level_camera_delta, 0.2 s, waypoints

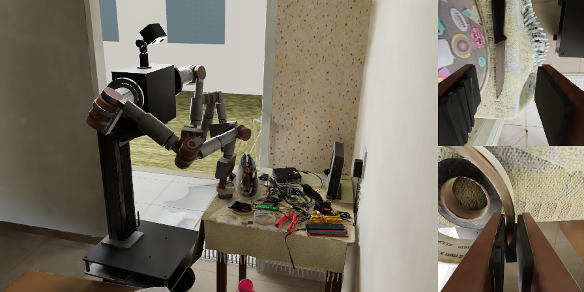R 15 799 1656, -16 99 2, -34 -4 -94, 7. L 39 729 1945, 14 98 -15, -93 18 33, 36. Camera 876, 0 34 94, 100 0 0

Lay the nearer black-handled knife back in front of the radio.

R499503502500500499493 L500499500501499501499
